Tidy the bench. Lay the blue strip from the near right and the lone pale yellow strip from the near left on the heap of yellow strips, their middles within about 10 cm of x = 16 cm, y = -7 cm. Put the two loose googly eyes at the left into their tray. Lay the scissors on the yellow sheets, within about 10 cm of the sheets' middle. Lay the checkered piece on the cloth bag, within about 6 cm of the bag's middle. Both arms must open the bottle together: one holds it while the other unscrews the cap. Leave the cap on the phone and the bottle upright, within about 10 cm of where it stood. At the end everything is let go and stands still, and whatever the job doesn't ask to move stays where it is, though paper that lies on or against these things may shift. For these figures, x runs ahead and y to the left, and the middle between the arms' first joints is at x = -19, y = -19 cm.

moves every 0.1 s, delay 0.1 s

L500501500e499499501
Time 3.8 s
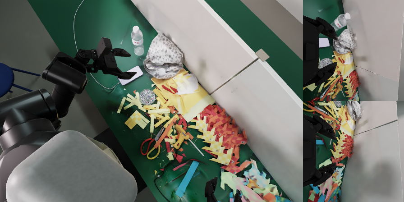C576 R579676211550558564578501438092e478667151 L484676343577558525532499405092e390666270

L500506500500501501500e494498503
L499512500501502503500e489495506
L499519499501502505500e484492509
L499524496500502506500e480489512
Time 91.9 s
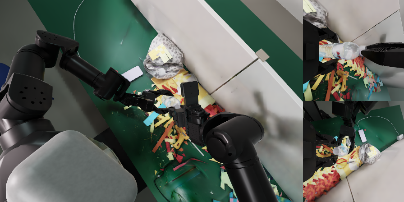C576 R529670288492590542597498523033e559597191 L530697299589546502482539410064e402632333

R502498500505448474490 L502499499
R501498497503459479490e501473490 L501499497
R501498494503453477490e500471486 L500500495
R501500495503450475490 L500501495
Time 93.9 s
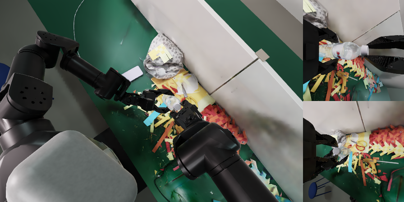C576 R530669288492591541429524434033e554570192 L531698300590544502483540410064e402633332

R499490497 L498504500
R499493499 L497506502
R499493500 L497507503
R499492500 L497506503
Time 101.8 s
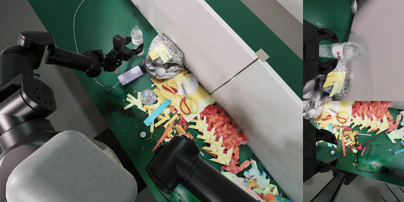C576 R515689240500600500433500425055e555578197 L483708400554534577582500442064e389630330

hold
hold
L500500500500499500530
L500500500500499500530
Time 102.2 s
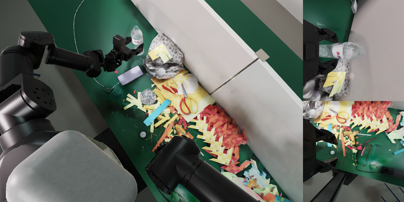C576 R515689240500600500434500425055e555578197 L484708399554534577582500443065e389630330

L500499500500500500526
L499498502501500500513
L495494498
L492491492
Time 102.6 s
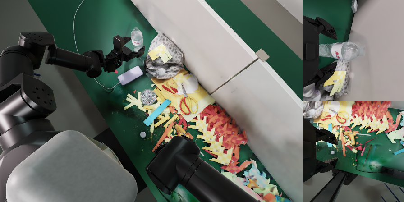C576 R515689240500600500434500425055e555577197 L484708399554534577582500442093e389629330

L487485482
L482481474
L480483471
L480487471
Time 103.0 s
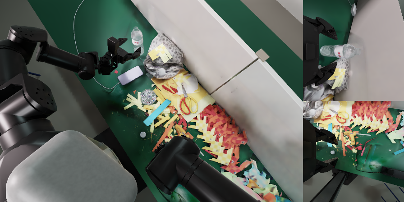C576 R515689240500600500434500425055e555577197 L478701391554534577582500443093e385622331

L488494482
L490500481
L487501475500501501500
L491507468498505503493
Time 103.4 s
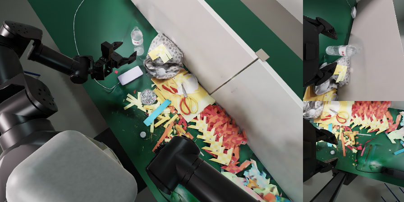C576 R515689240500600500434500425055e555577197 L473698382554534577582500442093e381617331

L497508467498508505493
L502507467498510506490
L504507467498510506493
L505506467498510505492
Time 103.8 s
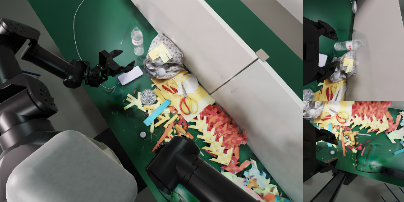C576 R515689240500600500434500425055e555577197 L472701369560540569574504433084e380614331

L505507466498510505494
L504507466499510506492
L505506466498510506494
L505506466498510506492
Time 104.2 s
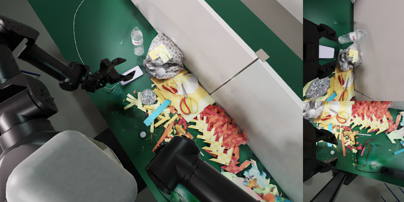C576 R515689240500600500434500425055e555577197 L475704355566546559563508423076e379611331

L506505466499511506494
L505506466498511505492
L505505467498510505494
L505506467498510506492
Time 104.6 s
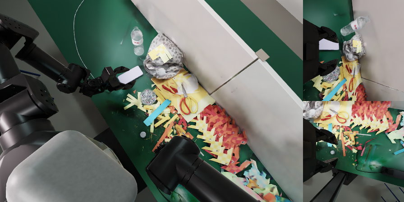C576 R515689240500600500434500425055e555577197 L477707341570553547549511414067e379609332

L507505467498510505494
L507504468499510505492
L508504467499510505494
L508503467498511505500
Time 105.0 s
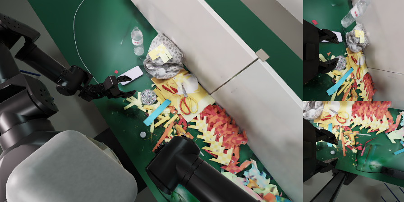C576 R515689240500600500434500425055e555577197 L478710327571561535535513407059e379609332

L508503467498511505500
L508503468499510504500
L509503466499510504500
L508504466498510505500
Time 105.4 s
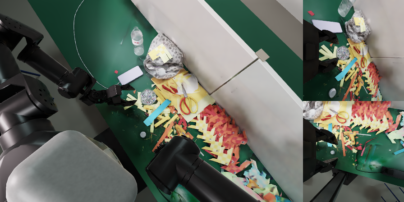C576 R515689240500600500434500425055e555577197 L480713313570567523519513403057e380611332

L509503467498510504500
L509503468498510504500
L509503467498510505500
L510503467499510505500e502523493
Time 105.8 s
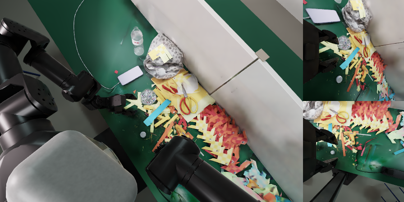C576 R515689240500600500434500425055e555577197 L482716299567574510503511401057e382617331

L510502466498511504500e503526492
L509503466498510504500
L509503468499509504500
L510503466498510504500
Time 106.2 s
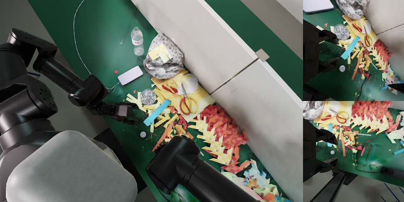C576 R515689240500600500434500425055e555577197 L484718285561579499487509401057e384627328

L509503466497510505500
L509503467498510504500
L510503471499509503500
L506503480499506503500
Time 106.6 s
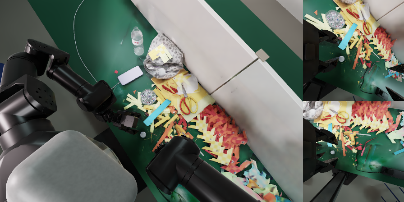C576 R515689240500600500434500425055e555577197 L487721271554583488472505404057e391637326

L506502484499505502500
L504502486499505502500
L504502486499504502500
L504502490500503502500
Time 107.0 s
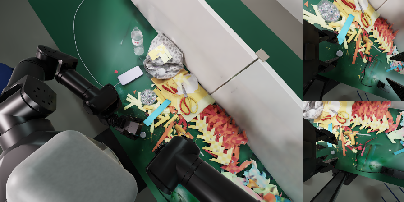C576 R515689240500600500434500425055e555577197 L488722264549585483464502407057e397643324

L503501491
L503501495500501500500
L501501495499502501500
L501501496
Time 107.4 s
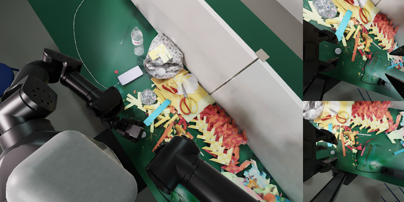C576 R515689240500600500434500425055e555577197 L489722260547586481461501408057e400646322

L502501496500502501500
L501502495
L502501495500501500500
L501501497
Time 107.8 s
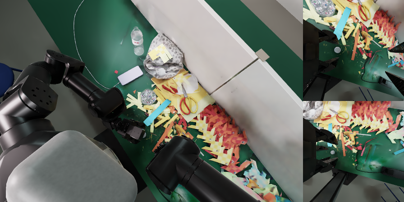C576 R515689240500600500434500425055e555577197 L489723258546586479459500409057e402647322

hold
hold
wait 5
L500504502
L501507503
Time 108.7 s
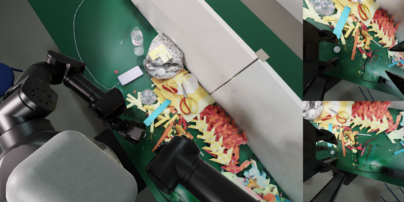C576 R515689240500600500434500425055e555577197 L490723258546586479459500409057e402648321

L500513505
L500517505
L498518503
L498516501
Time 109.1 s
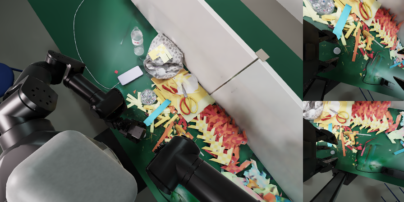C576 R515689240500600500434500425055e555577197 L490728260546586479459500409057e402648321

L498512499
L498509498
L499504498500500501460
L499501499500500501460
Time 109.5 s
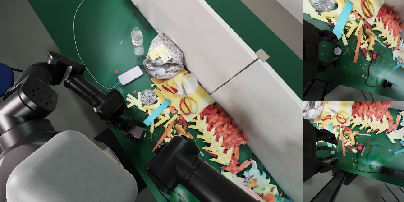C576 R515689240500600500434500425055e555577197 L490733260546587480459500409052e402648321

L501500500500500500460
L501500501500500500468
L501500501500500500468
L500499500500500500468
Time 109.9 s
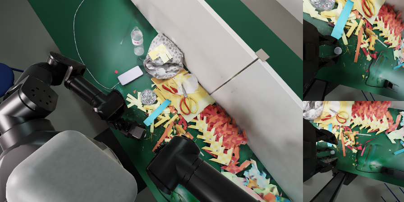C576 R515689240500600500434500425055e555577197 L490733260545587480459500409033e402649320

L500495500
L500491500
L501484501
L501478501
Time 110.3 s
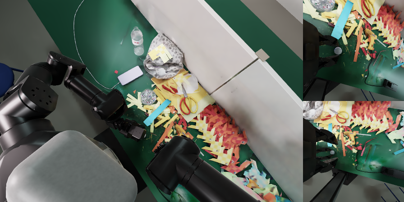C576 R515689240500600500434500425055e555577197 L489730259545587479459500409033e402648321

L503480501
L503486501
L501493502
L501497501
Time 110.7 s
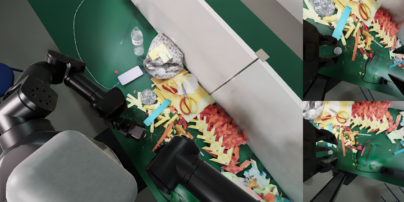C576 R515689240500600500434500425055e555577197 L490724260545587479459500409033e403647322

hold
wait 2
L499500506
L497499511
L495499523
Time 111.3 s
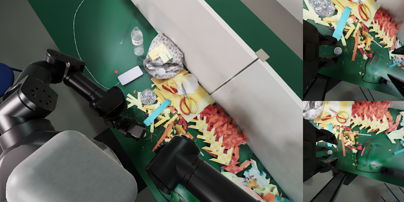C576 R515689240500600500434500425055e555577197 L489724261545587479458500409033e402646323

L494499529
L493499536
L492498535
L492499536
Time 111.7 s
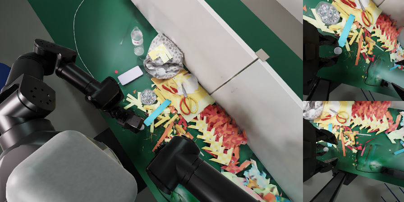C576 R515689240500600500434500425055e555577197 L487723272545587479458499409033e396637328

L492499536
L491500537
L492499537
L491500537
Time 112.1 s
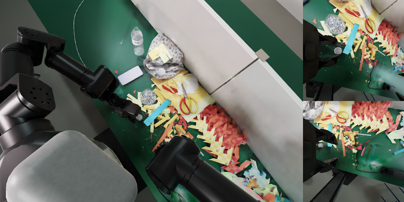C576 R515689240500600500434500425055e555577197 L484722285545587479458499409033e391626332

L492500537501499500490
L491501537501496500490
L490501536500495500490
L489502536500494501490
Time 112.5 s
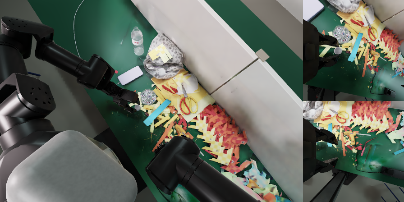C576 R515689240500600500434500425055e555577197 L481722299547586480461500408033e387617334

L490502537501493501490
L491502535501494501490
L490502535500494501490
L490502536500493500490
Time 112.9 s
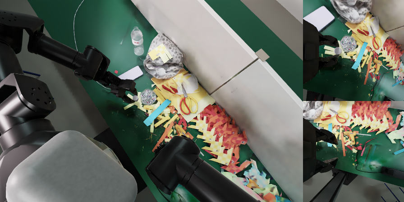C576 R515689240500600500434500425055e555577197 L478722313548587484469499405033e384610334

L490502536501493500490
L489502535501494501490
L490502535500494501490
L491502536500493500490
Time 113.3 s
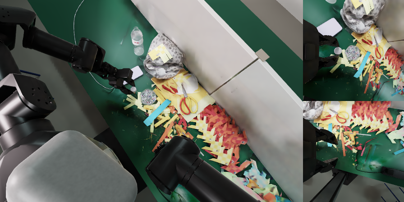C576 R515689240500600500434500425055e555577197 L475722327549586488478500403033e382606334

L491502536501493500490
L489502535501494501490
L490501534500494501490
L492505533500494500490
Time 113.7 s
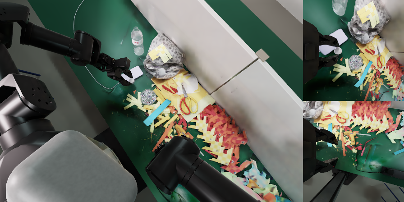C576 R515689240500600500434500425055e555577197 L472723340549587493487499401033e382604334

L493509532501495500490
L494515522
L495518514
L497514506
